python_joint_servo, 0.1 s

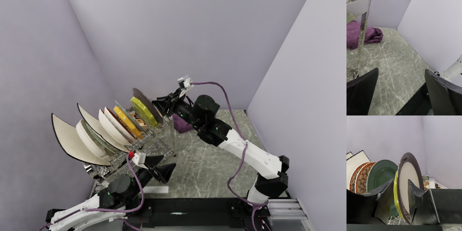R joints 56 102 116 -1 4 12, 295 142 536, 58 78 25, 82 -54 -22, 29. L joints -70 19 31 -6 -29 -26, 140 117 322, 75 -65 10, -61 -63 48, 88. Camera -101 72 880, 67 2 -74, 0 -100 -3
right.servo_j([0.984, 1.777, 2.030, -0.017, 0.062, 0.201])
right.gripper.move(0.029)
left.servo_j([-1.217, 0.336, 0.543, -0.100, -0.498, -0.448])
left.gripper.move(0.088)

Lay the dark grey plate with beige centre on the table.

right.servo_j([1.007, 1.830, 2.093, -0.032, 0.088, 0.196])
right.gripper.move(0.028)
